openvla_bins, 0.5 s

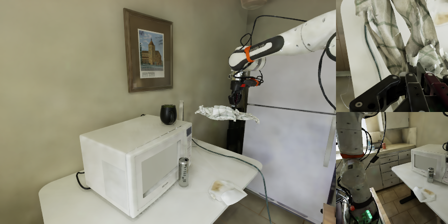R 395 -19 974, -2 97 26, -75 15 -65, 9. Camera 608, -1 -97 -23

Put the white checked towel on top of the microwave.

86 76 71 141 115 144 1
